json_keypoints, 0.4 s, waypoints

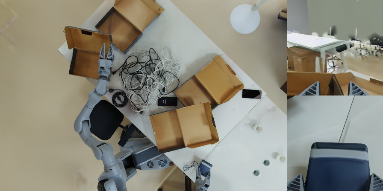R 380 -230 89, 44 44 -78, 71 -70 0, 94. L -47 938 359, 39 90 -20, 92 -40 -1, 39. Base. Camera 112 486 2033, -1 1 -100, 95 -30 -2
{"right": {"points": [327.3, -283.1, 183.1, 339.2, -190.1, 89.1, 420.0, -270.1, 89.0]}, "left": {"points": [-93.6, 829.5, 382.5, -20.3, 926.0, 358.7, -74.1, 949.2, 359.0]}, "base": [0.0, 0.0, 0.000]}

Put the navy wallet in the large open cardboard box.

{"right": {"points": [326.4, -280.3, 186.6, 346.4, -195.7, 92.4, 410.9, -258.3, 92.7]}, "left": {"points": [-92.4, 832.2, 391.2, -18.0, 927.9, 366.4, -73.3, 951.8, 366.2]}}
